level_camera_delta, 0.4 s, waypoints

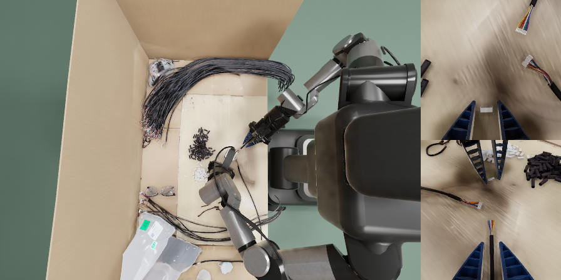R 185 1065 88, -60 58 -55, -68 0 73, 17. L 72 1083 -15, 13 94 32, 91 1 -42, 24. Camera 1096, 1 100 10, 100 -1 0

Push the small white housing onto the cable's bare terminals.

R497504497500500500499 L500500499504499498501
